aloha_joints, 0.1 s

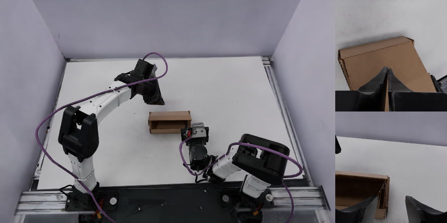R joints 62 94 17 74 62 -2, 273 -106 113, 100 1 -3, 2 -100 8, 45. L joints -29 110 91 -37 13 -38, 384 24 138, 37 -47 -80, -3 -87 49, 0. Camera -176 -4 969, 52 0 -85, -2 -100 -1
[-0.513, 1.921, 1.595, -0.645, 0.225, -0.660, 0.00, 1.086, 1.641, 0.297, 1.283, 1.074, -0.032, 0.51]

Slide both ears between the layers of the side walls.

[-0.513, 1.921, 1.595, -0.645, 0.225, -0.660, 0.00, 1.072, 1.625, 0.292, 1.327, 1.060, -0.036, 0.51]
